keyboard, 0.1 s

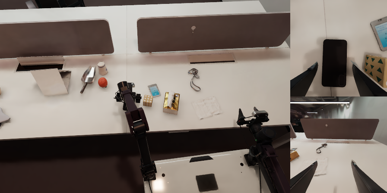R 598 975 509, -10 2 99, 100 1 10, 88. L -113 1103 667, 3 88 47, 100 0 -7, 87. Camera 1149, 0 85 53, 100 0 0

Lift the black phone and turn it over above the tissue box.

L> f3 w2
